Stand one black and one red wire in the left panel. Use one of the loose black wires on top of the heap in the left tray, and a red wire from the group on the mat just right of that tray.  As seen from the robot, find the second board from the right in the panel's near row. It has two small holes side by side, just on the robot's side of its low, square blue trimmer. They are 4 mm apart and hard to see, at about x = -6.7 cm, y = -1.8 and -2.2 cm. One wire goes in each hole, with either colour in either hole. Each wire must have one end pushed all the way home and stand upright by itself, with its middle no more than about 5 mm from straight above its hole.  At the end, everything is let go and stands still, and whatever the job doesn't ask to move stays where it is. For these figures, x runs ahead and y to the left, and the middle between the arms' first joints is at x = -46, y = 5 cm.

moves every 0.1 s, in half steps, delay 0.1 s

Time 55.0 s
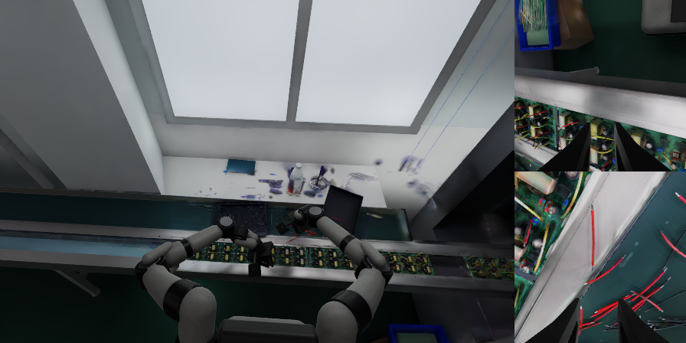C550 R549780397500600501453499588026e588697319 L518767351549583472415552505017e427702321

R498502496
R500502496
R502502496
R502502496
hold
hold
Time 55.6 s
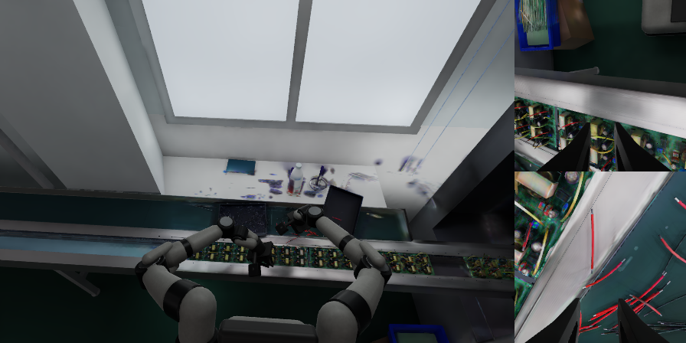C550 R549780396500600500452500588026e587697319 L518767351549583472415552505017e427702321

hold
R487524489500502500488
R474546477500506500488
R474558475500506500490
R476554480
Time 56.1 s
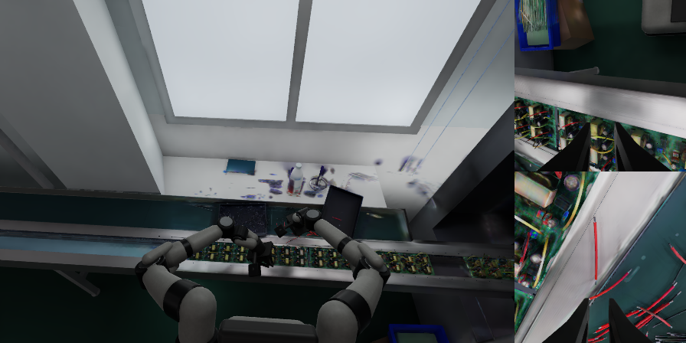C550 R547787393501600499455501589013e587700319 L518767351549583472415552505017e427702321

R494534497502504502500
R505522507
R510516505
R503510506
R497502506
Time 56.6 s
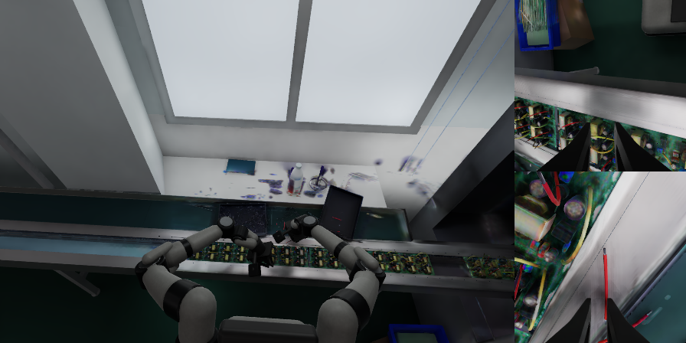C550 R548793392501600499457501590011e585704319 L518767351549583472415552505017e427702321

R496500504
R496500504
R496498504
R496498504
R496498504
R496498502
hold
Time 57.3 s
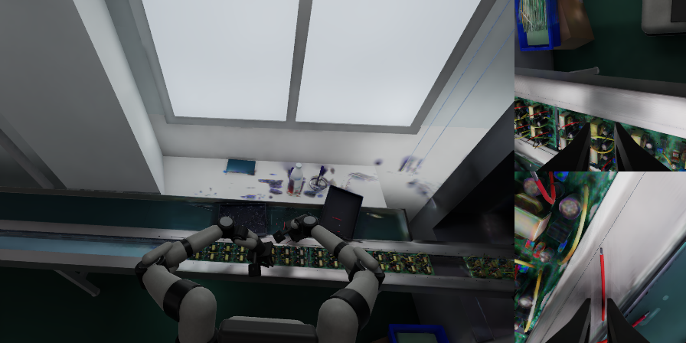C550 R547793393501600500456500590011e585704319 L518767351549583472415552505017e427702321

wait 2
R502502502
R504504504
R504504504
R506506503
R504506502
R500500500
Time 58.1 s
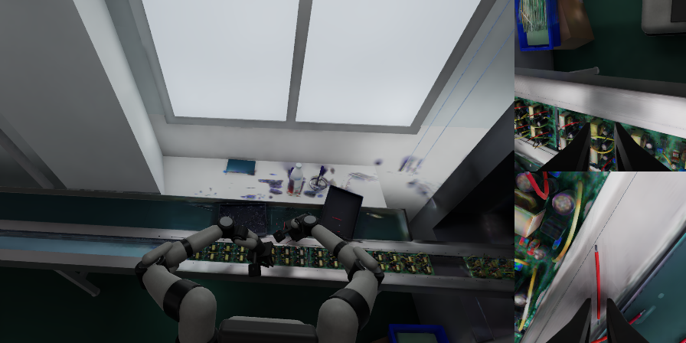C550 R548794394500600500456500590010e585704320 L518767351549583472415552505017e427702321

hold
hold
R502500496
R502498496
R502496498
R506498499
